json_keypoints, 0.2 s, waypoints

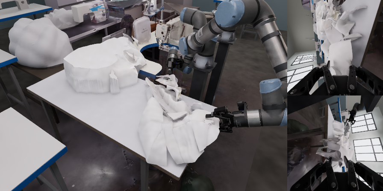R 198 437 36, -38 90 -23, 1 26 97, 46. L -238 862 141, 88 20 -43, -42 -6 -90, 59. Camera -351 1600 810, 44 -66 -61, -83 -56 1
{"right": {"points": [242.9, 329.2, 63.8, 197.4, 428.3, 3.7, 198.2, 445.3, 67.7]}, "left": {"points": [-343.5, 838.1, 192.5, -254.3, 859.6, 105.7, -220.9, 864.5, 177.2]}}

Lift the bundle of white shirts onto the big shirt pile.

{"right": {"points": [243.9, 329.3, 65.7, 198.6, 433.0, 23.5, 199.0, 440.4, 50.3]}, "left": {"points": [-343.0, 839.8, 198.2, -246.6, 861.7, 127.2, -228.8, 864.6, 164.0]}}
